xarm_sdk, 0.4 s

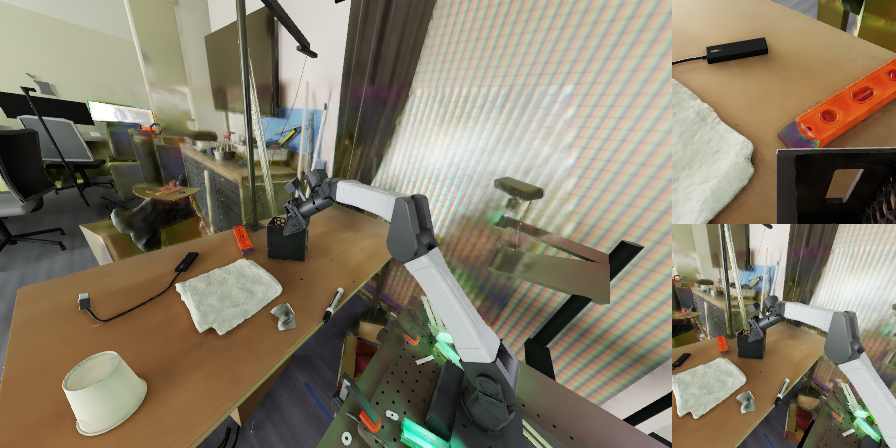R 612 10 114, 62 55 -57, 65 -76 -3, 9. Camera 139 353 438, 56 -71 -43, -75 -65 12
arm.set_servo_cartesian([611.8, 10.1, 113.5, -177.2, -55.4, 38.2])
arm.set_gripper_position(107)

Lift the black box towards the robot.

arm.set_servo_cartesian([613.9, 10.6, 124.1, -178.9, -56.5, 40.1])
arm.set_gripper_position(0)
